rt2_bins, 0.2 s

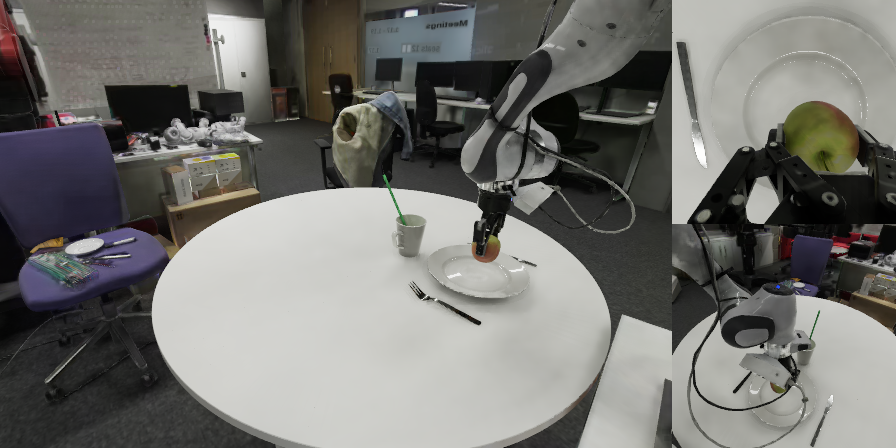R 454 -269 99, 0 -2 -100, 1 100 -2, 64. Camera 174 563 555, 63 -65 -43, -72 -69 -2

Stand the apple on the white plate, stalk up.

0 128 128 120 127 129 128 188
